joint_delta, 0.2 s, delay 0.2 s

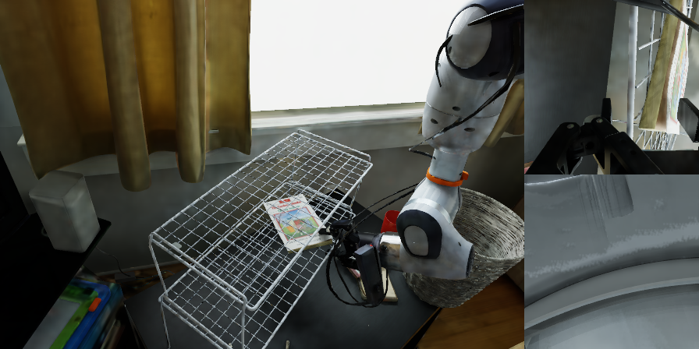R joints -5 53 -6 -131 139 113 -89, 513 28 189, 74 46 -48, 41 25 88, 64. Camera 11 445 870, 74 -31 -60, -34 -94 7

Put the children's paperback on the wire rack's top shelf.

R500513497508500494497501
